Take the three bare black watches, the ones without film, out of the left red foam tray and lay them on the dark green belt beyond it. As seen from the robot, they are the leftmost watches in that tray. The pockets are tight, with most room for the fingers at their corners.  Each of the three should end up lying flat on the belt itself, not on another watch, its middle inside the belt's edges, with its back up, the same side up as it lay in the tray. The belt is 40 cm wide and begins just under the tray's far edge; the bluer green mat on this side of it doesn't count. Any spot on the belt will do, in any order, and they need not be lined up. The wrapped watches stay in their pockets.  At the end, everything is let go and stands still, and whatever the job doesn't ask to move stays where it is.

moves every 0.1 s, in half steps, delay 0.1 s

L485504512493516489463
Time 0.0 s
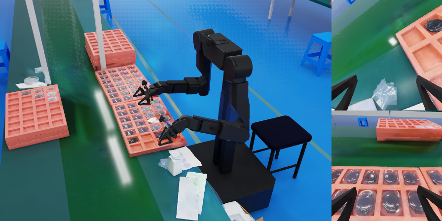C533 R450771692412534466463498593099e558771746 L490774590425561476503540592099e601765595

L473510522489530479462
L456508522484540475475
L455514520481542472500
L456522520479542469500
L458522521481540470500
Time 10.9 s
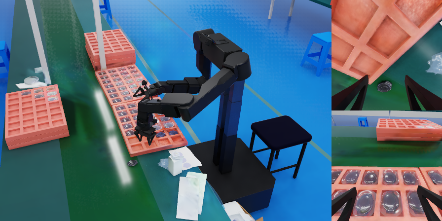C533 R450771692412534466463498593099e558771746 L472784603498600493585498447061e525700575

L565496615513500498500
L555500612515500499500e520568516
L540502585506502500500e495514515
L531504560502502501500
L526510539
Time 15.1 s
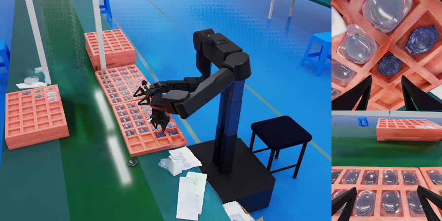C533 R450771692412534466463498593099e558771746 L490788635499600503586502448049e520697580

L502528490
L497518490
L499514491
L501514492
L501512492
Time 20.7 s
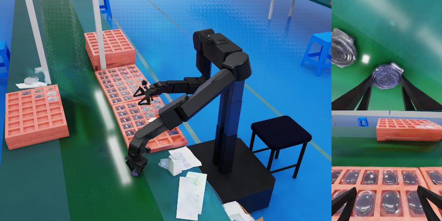C533 R450771692412534466463498593099e558771746 L459800558491600496581505442046e519704583

L496500505
L498500506
L498500506
L499500504
hold
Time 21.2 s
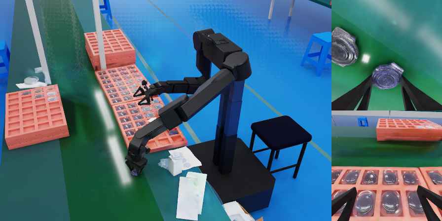C533 R450771692412534466463498593099e558771746 L459799558491599496581505442046e519704584

hold
L499500502502500501516
L501500503502500501516
L502500501500500500514
hold
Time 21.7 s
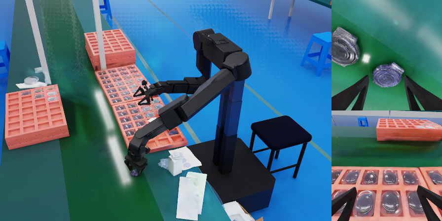C533 R450771692412534466463498593099e558771746 L459799558490599496581506442059e519704583

hold
L501500496
L502498494
L501490492
L501482492
L498462495500494500500
L491440501501490503500
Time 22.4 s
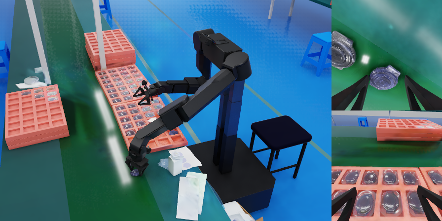C533 R450771692412534466463498593099e558771746 L460800558492600497582505442061e520704582

L499422527505476504500
L516420550509464503500
L533446591514462503500
L544470614514460503500
L550488627516460504500
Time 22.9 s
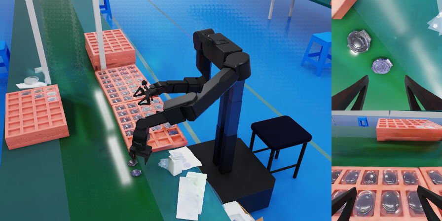C533 R450771692412534466463498593099e558771746 L466785565492600495597506475061e529695569

L561506624516458502500
L562506612516454502500
L559500602516452504500e573576480
L560498592510452502500e560544481
L572498594505458498500
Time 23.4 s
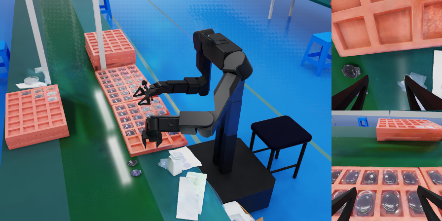C533 R450771692412534466463498593099e558771746 L480784593491600503597508522061e548717561

L574502612511460500500
L575502623515460501500
L570494617513458500500e527538508
L567490616515456501500e512530513
L566490607508464501500
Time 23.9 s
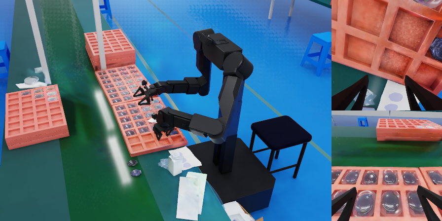C533 R450771692412534466463498593099e558771746 L496785616491599505576504565061e559728561

L564496604510468502500
L555504601513474498500e492540533
L541502585513478500500e480522527
L523504549504488501500
L510506538503494503500
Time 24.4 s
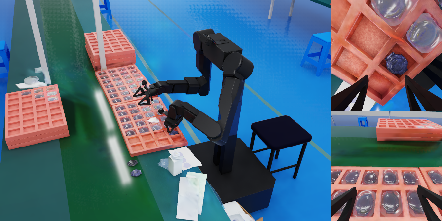C533 R450771692412534466463498593099e558771746 L508786634489599508553499585061e559736566

L506508525e482498508
L508508518e484492503
L502498507
L490490503
L491492501
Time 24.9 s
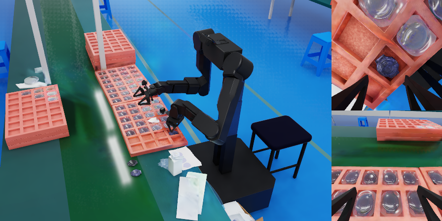C533 R450771692412534466463498593099e558771746 L511788638489599509551498586061e558737568

L493494502
L495496502
hold
hold
hold
hold
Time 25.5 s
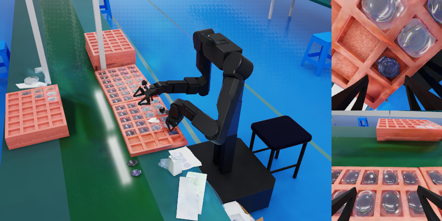C533 R450771692412534466463498593099e558771746 L510787638488599509551498586061e556736568

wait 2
Le481476493
Le462454486
L502500494e452440485
L505504491e454440486
L509508488e451434489
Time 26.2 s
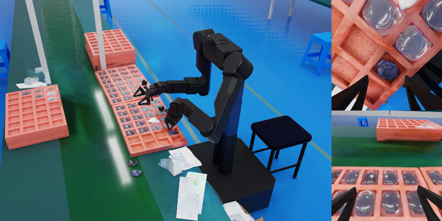C533 R450771692412534466463498593099e558771746 L508786639486599510551498586061e551730567

L502502490e443426492
L499500491e441424498
L501502492
L504502495
hold
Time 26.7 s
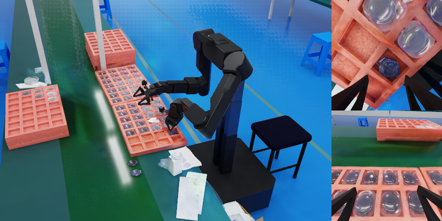C533 R450771692412534466463498593099e558771746 L509787638488599509552499586061e542719566

hold
L496498501
hold
hold
hold
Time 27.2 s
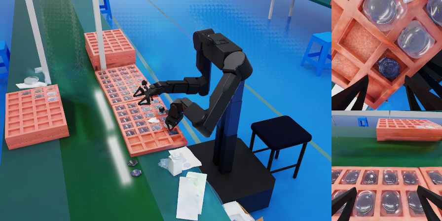C533 R450771692412534466463498593099e558771746 L509787638488599509551499586061e540717566

hold
hold
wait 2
L506512506500500500492
L510524512500498500492
L511532510501500498494
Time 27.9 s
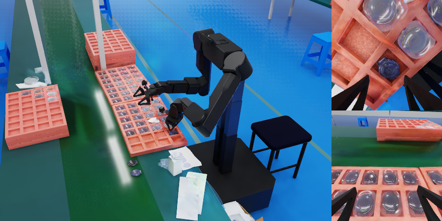C533 R450771692412534466463498593099e558771746 L509787638487599509551499586058e540717566

L511538506
L506536494
L502530490
L502520494
L500516494
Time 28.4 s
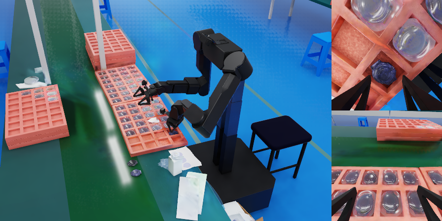C533 R450771692412534466463498593099e558771746 L510791640487599510552498586052e540719568

L502514494
L502514494
L503514492
L503514492
L502510494
L499504496
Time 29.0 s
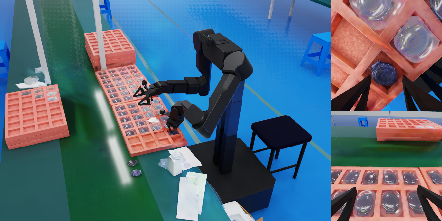C533 R450771692412534466463498593099e558771746 L510793640488599509551498586052e540720568

hold
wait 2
L501506498
L501512498
L500516500
L500516500
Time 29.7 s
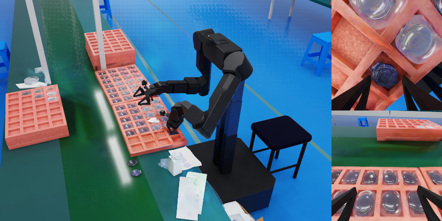C533 R450771692412534466463498593099e558771746 L510794639488599509551498586052e541721568

L499516502
L499514504
L501510504
L499506502
hold
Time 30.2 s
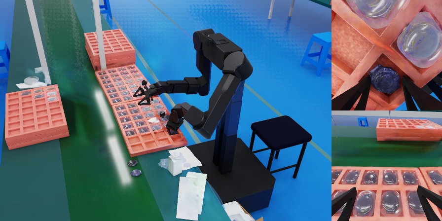C533 R450771692412534466463498593099e558771746 L510797639488599509551498586052e541722569

hold
L502502501500500500478
L502502501500500500478
L501500503500500500484
L501500503500500500485
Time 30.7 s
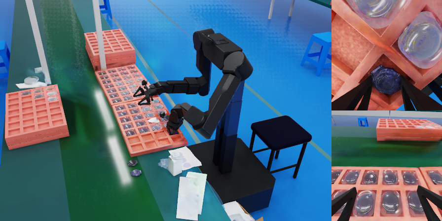C533 R450771692412534466463498593099e558771746 L510797639488599509551498586046e541722569

L501500503500500500485
L501494503
L499488502
L499480502
L497474501
L496456499
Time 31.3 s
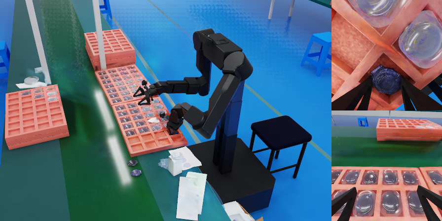C533 R450771692412534466463498593099e558771746 L510797639488599508550499587046e541722569

L494438498501500503490
L479436465502496505490
L460442434504490508490
L441460387498482510490
L431474375497480509490
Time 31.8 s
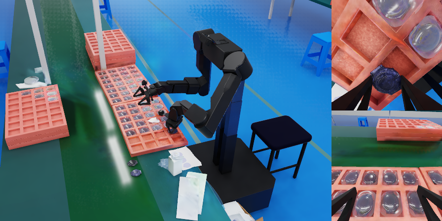C533 R450771692412534466463498593099e558771746 L508789632488599509548498588046e544716563

L425488360495476507490
L421488354495476509490
L422486352494474511490
L424484353495474509490
L425484354497476509490
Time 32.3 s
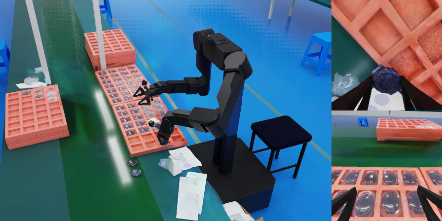C533 R450771692412534466463498593099e558771746 L495788607483598506537500593046e553707554

L422484351495474509490
L426484347495472509490
L425482349495474509490
L427480350495474509490
L425480349497474509490
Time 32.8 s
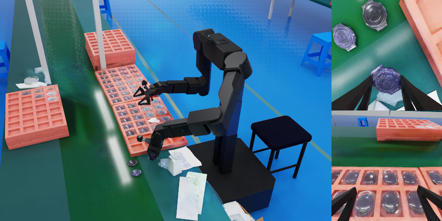C533 R450771692412534466463498593099e558771746 L481789577479598503522502597046e555703552

L426484365497476509490
L432488371495476509490
L445506393497478508490
L454522411497480508490
L472534443498484506490
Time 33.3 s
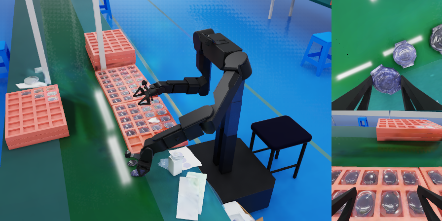C533 R450771692412534466463498593099e558771746 L466791547473596497507505600046e545704558

L487540465499486504490
L504540482500490500490
L503528486500494500490
L495504492
L494496494
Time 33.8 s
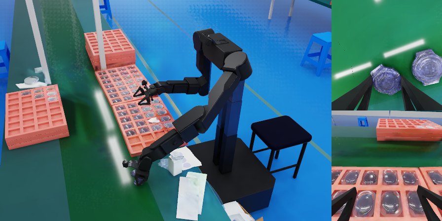C533 R450771692412534466463498593099e558771746 L464800542472596495502505600046e538709565

L496494494
L495494496
L497494497
L496496499
L496496499
L496496499
L496496499
L498496499
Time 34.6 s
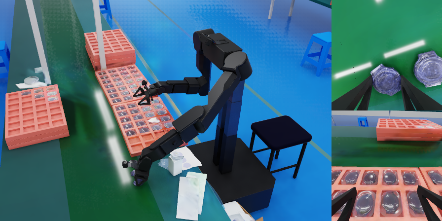C533 R450771692412534466463498593099e558771746 L464800542472596494500506600046e537709565

L497496501
L497496501
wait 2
L499500502500500500517
L499500502500500500517
L499500502500500500514
hold
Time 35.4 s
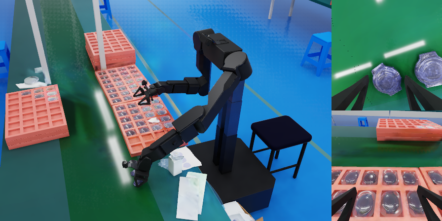C533 R450771692412534466463498593099e558771746 L464800541472596494500506600060e537709565

hold
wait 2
L498490499
L498482495
L499464496
L499446491
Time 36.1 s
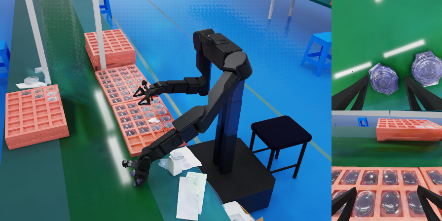C533 R450771692412534466463498593099e558771746 L464799542473596494500506600061e538708564

L507432498
L515432512
L520448522
L515464523503506503500
L505480515
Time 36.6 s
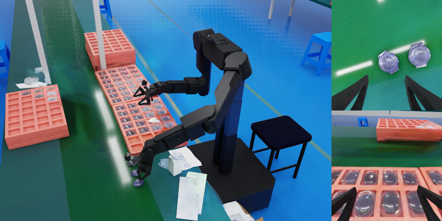C533 R450771692412534466463498593099e558771746 L468787542472596493499507600061e548702555

L499488508
L497492497
L498492495
L498492493
L498492493
L498494493
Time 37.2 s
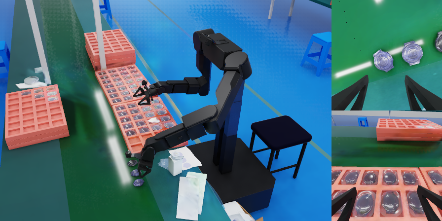C533 R450771692412534466463498593099e558771746 L468786544471596495501505600061e549701554

L500496494
hold
hold
hold
hold
